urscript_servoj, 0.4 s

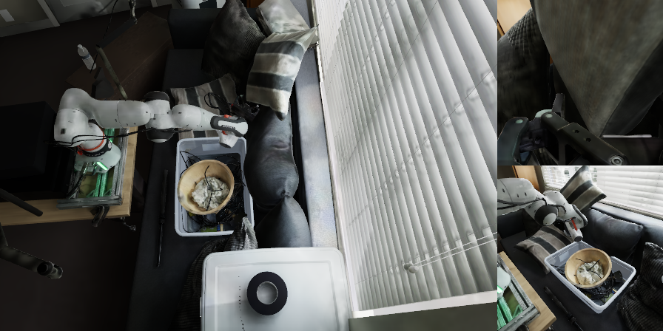R joints 1 90 24 -57 106 121 42, 741 383 261, 47 88 5, 83 -42 -38, 85. Camera 660 -790 1707, 2 45 -89, 100 -6 0
servoj([0.0139, 1.5748, 0.4169, -1.0031, 1.8542, 2.1083, 0.7405])
rq_move(5)

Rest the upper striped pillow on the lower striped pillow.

servoj([0.0423, 1.5887, 0.3752, -0.9100, 1.7589, 2.0006, 0.9019])
rq_move(7)
